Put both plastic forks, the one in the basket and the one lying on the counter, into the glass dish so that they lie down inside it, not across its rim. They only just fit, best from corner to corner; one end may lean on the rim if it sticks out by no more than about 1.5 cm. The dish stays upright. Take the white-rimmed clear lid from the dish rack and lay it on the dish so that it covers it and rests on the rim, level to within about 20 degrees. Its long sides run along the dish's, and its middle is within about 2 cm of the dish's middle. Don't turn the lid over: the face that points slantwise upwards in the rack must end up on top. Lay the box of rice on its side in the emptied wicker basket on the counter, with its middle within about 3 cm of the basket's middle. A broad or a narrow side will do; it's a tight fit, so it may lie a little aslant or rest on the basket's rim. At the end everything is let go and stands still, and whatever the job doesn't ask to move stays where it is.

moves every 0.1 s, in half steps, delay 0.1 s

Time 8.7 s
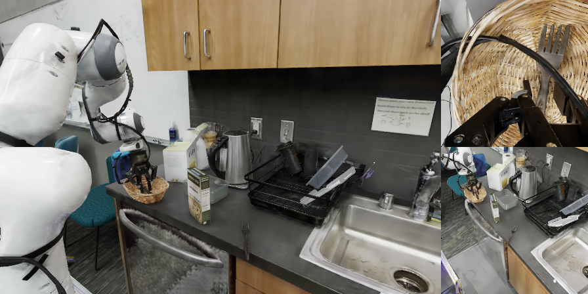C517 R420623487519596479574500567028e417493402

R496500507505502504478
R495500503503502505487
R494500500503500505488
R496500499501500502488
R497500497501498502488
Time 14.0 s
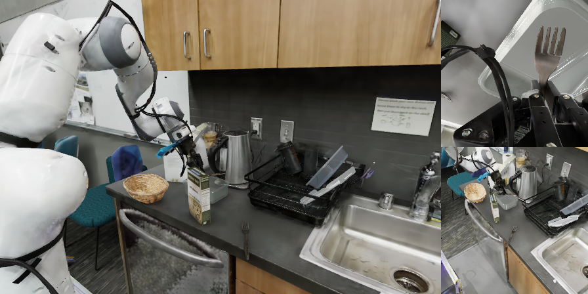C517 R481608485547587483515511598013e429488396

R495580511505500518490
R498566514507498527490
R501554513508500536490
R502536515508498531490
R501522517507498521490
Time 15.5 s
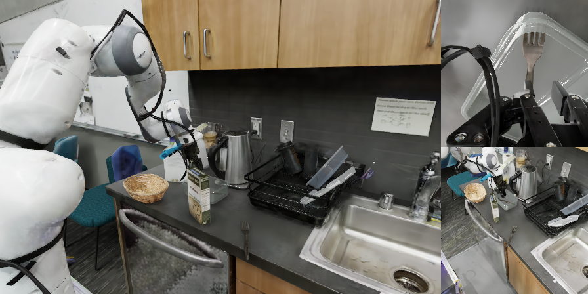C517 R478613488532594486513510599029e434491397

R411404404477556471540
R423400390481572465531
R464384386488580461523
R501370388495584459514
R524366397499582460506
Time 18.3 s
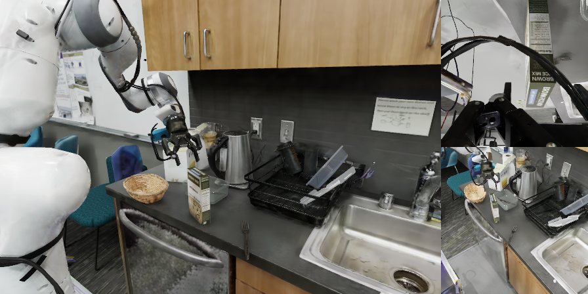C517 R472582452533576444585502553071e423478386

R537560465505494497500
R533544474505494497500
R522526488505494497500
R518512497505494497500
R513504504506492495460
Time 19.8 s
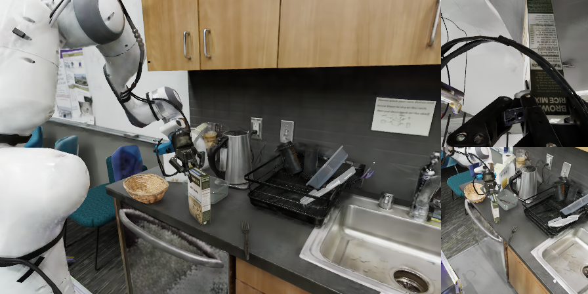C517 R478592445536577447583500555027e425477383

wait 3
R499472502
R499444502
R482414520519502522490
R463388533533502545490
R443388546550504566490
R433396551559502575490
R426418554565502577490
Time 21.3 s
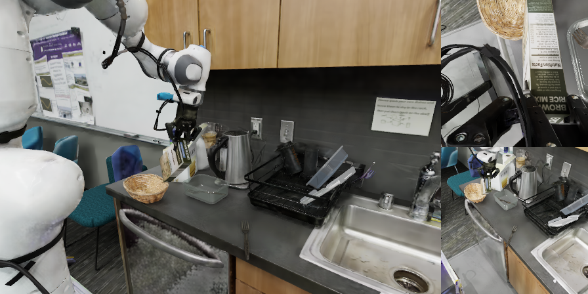C517 R460570464470595505578522558027e427466361

R389528547576502547490
R384550539574502534490
R385574529563504518490
R386588525557504506490
R407578521542504498490
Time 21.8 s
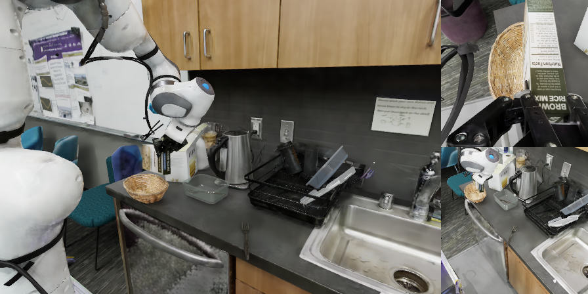C517 R441580472448572546575513565027e426465359

R427566521531502494490
R458536521520500495490
R478508525513500498490
R490490526510500501490
R492482527510500503490
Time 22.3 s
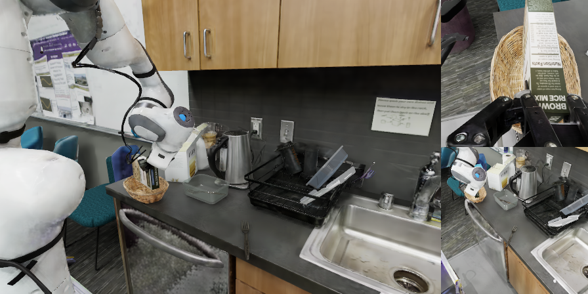C517 R430593472451567556576501565027e425466363

R490482526508500502490
R490482526507500504490
R491484522505500504490
R493488519
R497492512
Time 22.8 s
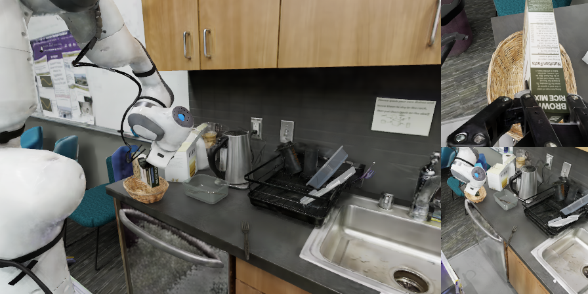C517 R430591474451565558576500565027e425466363

R501498504
hold
hold
hold
hold
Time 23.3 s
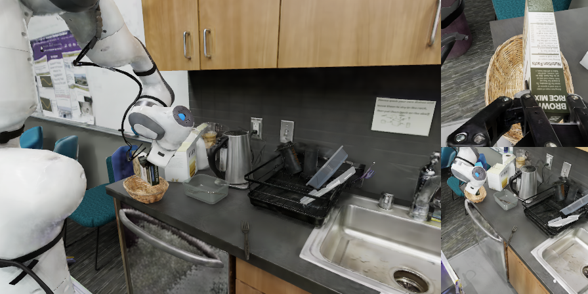C517 R430590475450565558576500565027e425466363

hold
hold
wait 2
R498524499500502500490
R496550499
R496564499
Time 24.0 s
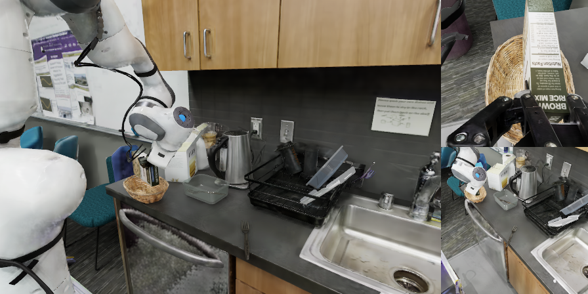C517 R429591475450564558576500565027e425467364

R494572498498502499490
R495564503
R496556505
R498536506
R496520505
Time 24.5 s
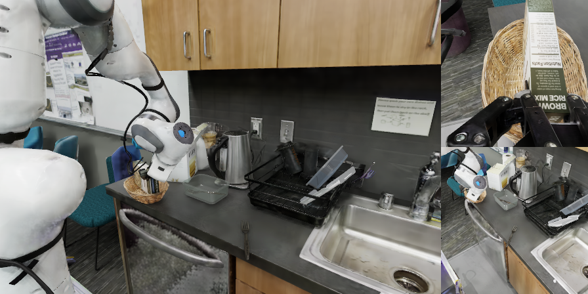C517 R429602474451564559577500564027e427470371

R497506503501502498534
R498504499501502498534
R499504498499502498534
R497506497498500499525
R497506495498500499516
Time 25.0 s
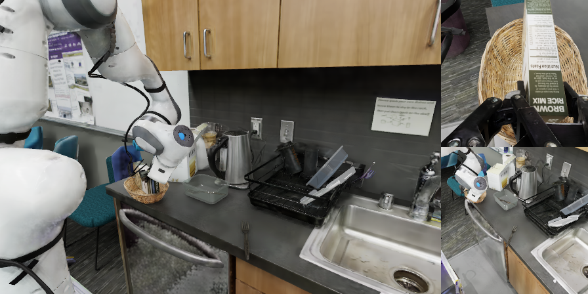C517 R429603475451563559577500564048e427471373

R499506496499500498508
R512484481
R526462466
R542438448
R555418431499498496500
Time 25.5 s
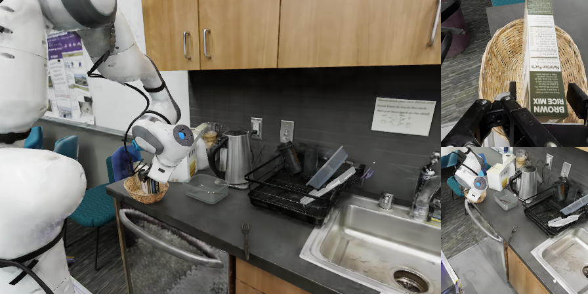C517 R430602475451564559577499564061e427470372

R574432415509480476495
R586454404521460456495
R591488401527444443491
R594512404527434435495
R593528408526428431491
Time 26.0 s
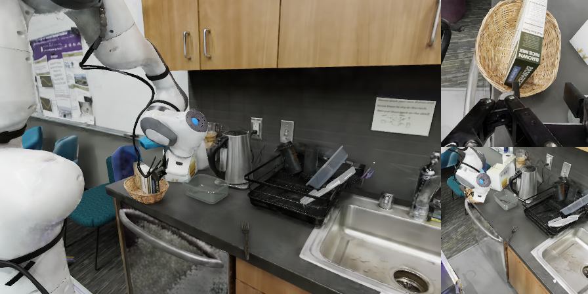C517 R446596463456569557560476576052e428466361

R593534415527426429495
R597536418525424428490
R601538419522422429494
R607538417519420428491
R610538413516418430500
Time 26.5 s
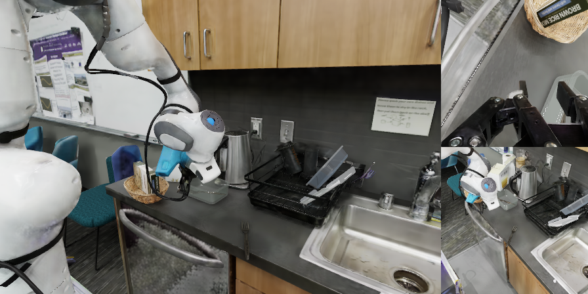C517 R465602450465578552503446584040e431466359

R615534411512418429500
R618530409510416430500
R622524408508416429500
R625518405505416431500
R630512404503414432500
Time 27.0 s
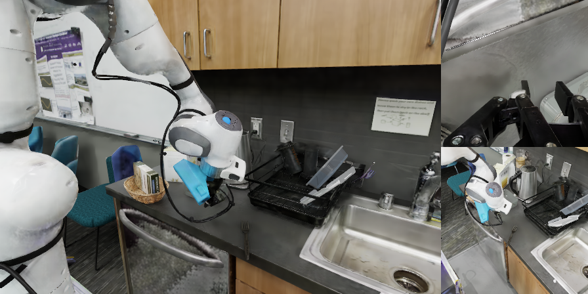C517 R486607434478587544439452563036e435467358

R631508400501414432500
R630504402496416434500
R627502406493418438500
R603500424492434450500
R581500442492448462500
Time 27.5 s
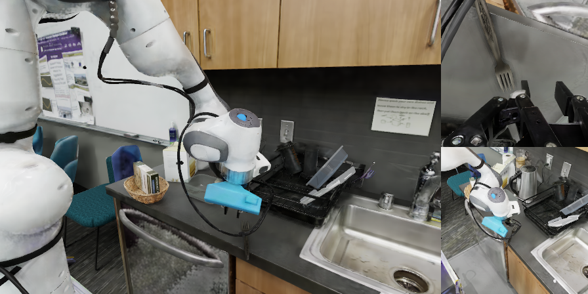C517 R509608417495592538403486521036e438467357

R550500464492466477500
R529502479494480486500
R518502487496488493500
R513502489495492494500
R513500489497494495500
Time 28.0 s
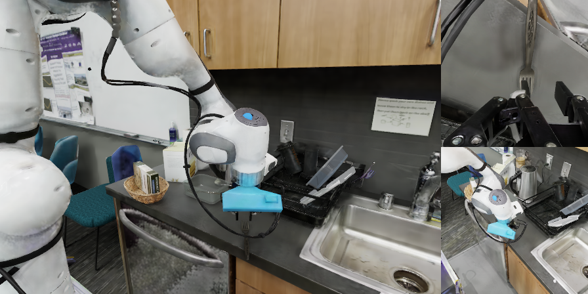C517 R516608412499593536400498504036e439467356

R513500489497496495500
R511500491
R509500492
R506500495
hold
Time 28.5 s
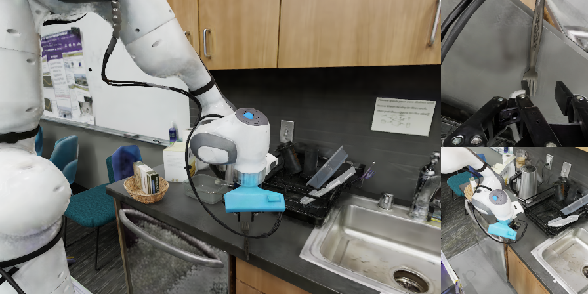C517 R517608411501594534400500502036e440467357

hold
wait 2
R500528500
R501556498
R501586496
R502608499
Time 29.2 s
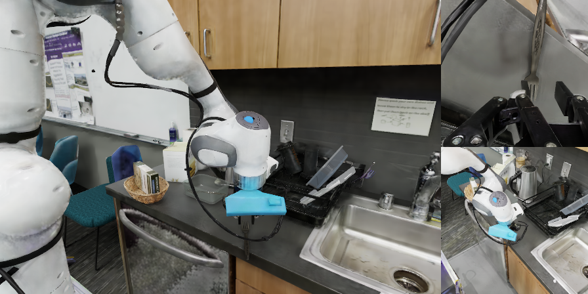C517 R517611410501594535400500502036e441469359

R503600503
R506584508
R507550510
R509522513
R500500500500500500500
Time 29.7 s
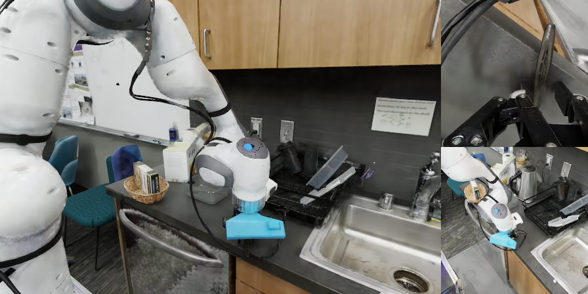C517 R517626409500594533400500501036e449475368

R500500500
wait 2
R498502499
hold
R498504499500500500465
R498504499500500500465
R496500499500500500468
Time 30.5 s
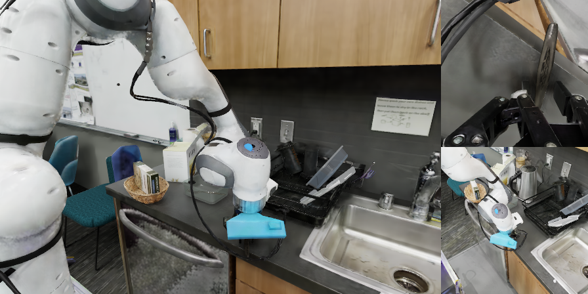C517 R518625409500594533400500501028e449475368

R497500497500500500477
R497500497500500500486
R497500497500500500488
R497500497500500500488
R497500497500500500488
R497500497
R497500497
R497500497
R497500497
R497500497
R496500499
R496500499
R494500498
R494500498
R496500499
R496500499
R496500499
R494468500
R494438500
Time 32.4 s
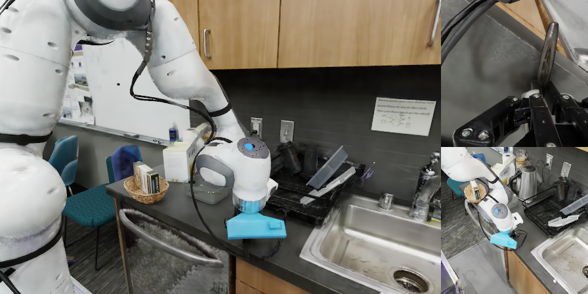C517 R518625409500594533400500500012e448475367

R467410541503492505490
R443388583510486509490
R411390626515478513490
R393402646516472515490
R385418652516470517490
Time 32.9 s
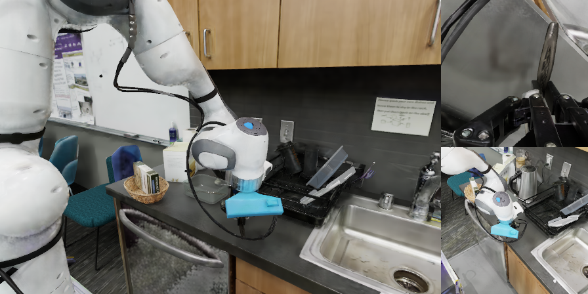C517 R512613419495594535400499490012e442470362

R387430653513468518490
R400438658511470518490
R409440663510470517490
R423452671508474515490
R432466678507478512490
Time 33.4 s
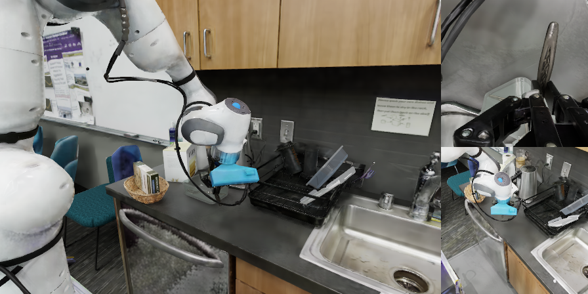C517 R492601447480589541405493469012e437469363

R449492683504486509490
R463514687500494508490
R477528664498500506490
R488536642496504505490
R499530596497504503490
